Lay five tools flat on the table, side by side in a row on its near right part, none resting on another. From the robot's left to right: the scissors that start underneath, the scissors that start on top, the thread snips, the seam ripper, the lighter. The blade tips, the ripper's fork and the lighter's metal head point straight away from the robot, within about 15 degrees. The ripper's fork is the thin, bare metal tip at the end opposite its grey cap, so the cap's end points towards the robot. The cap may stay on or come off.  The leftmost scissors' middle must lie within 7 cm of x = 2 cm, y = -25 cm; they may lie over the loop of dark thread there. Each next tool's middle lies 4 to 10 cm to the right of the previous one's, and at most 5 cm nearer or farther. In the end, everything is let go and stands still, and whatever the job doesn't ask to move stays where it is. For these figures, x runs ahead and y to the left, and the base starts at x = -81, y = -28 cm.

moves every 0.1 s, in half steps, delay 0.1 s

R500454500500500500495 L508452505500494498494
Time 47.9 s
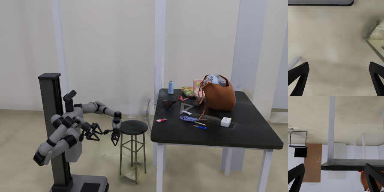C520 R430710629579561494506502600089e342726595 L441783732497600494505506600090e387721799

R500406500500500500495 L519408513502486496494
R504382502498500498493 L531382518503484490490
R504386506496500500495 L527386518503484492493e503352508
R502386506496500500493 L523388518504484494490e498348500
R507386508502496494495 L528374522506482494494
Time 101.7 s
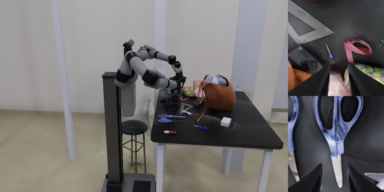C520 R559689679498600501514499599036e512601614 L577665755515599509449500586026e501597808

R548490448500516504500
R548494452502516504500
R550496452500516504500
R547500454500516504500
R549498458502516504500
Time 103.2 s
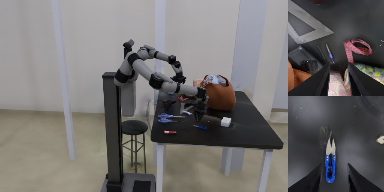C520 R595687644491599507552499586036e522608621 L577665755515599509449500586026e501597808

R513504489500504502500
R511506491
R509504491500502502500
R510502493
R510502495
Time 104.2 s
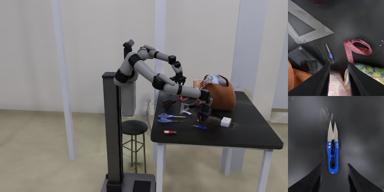C520 R600688639491599508556498583036e527611626 L577665755515599509449500586026e501597808

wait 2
R498504500
R498508498
R496510498
R496512498500500502500
R498512500
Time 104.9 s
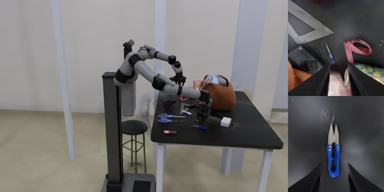C520 R599690639490599507555500584036e527612626 L577665755515599509449500586026e501597808

R498510500
R500508502
R502508502
R500512502
R500508502
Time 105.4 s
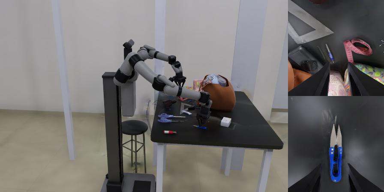C520 R598693639489599507555501584036e527614627 L577665755515599509449500586026e501597808

R500508502
R502508504
R502512504
R502508504
R502506504
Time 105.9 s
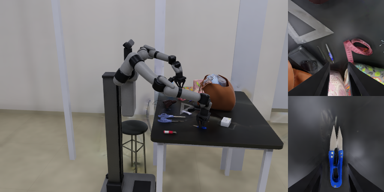C520 R598696639489599507555501584036e527615627 L577665755515599509449500586026e501597808

R502508502
R502510502
R500512502
R500500500
R500500500
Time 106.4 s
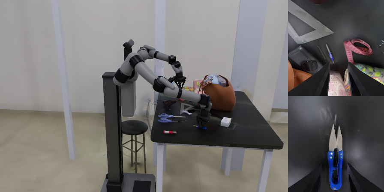C520 R599697638490599506555500584037e528616628 L577665755515599509449500586026e501597808

hold
hold
hold
hold
R500500500500500500463
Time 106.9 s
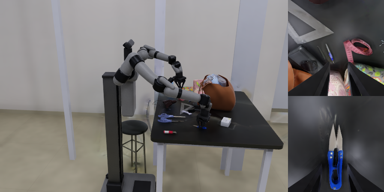C520 R599697638490599507555500584037e528616628 L577665755515599509449500586026e501597808

R500500500498500500463
R500498500500500500478
R500498500500500500482
R502496502500500498482
R500496502500500500482
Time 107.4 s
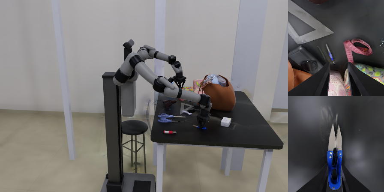C520 R599697638490599507555500584018e528616628 L577665755515599509449500586026e501597808

R500482502
R500464498
R502440496
R507418489
R507442489
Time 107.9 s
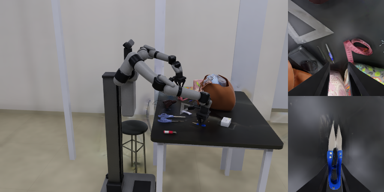C520 R598688640488599509554499584018e527613627 L577665755515599509449500586026e501597808

R503476492
R496500496
R496502496
hold
R500498496
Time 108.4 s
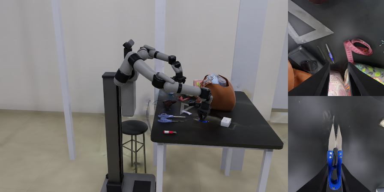C520 R599685639490599508554499584018e526609625 L577665755515599509449500586026e501597808

hold
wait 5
R492498503498510500490
R484498503498520500490
R476498502498530500490
R478490498498538500490
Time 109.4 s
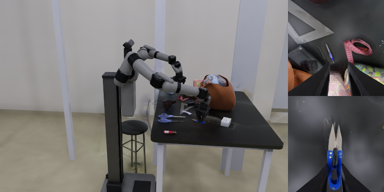C520 R595686640488599507566503575018e522607621 L577665755515599509449500586026e501597808

R476490500498538500490
R476492502498538500490
R474494502498536500490
R476494502498536500490
R476492502498538500490
